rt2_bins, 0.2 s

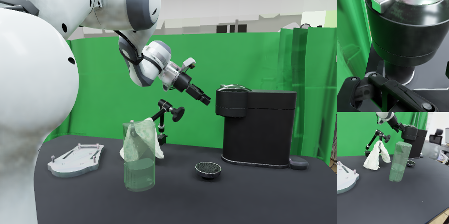R 780 -120 243, 11 -81 -57, -99 -14 1, 83. Camera -127 -261 388, 92 33 -20, 33 -94 0

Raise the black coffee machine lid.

0 128 128 128 128 128 128 1
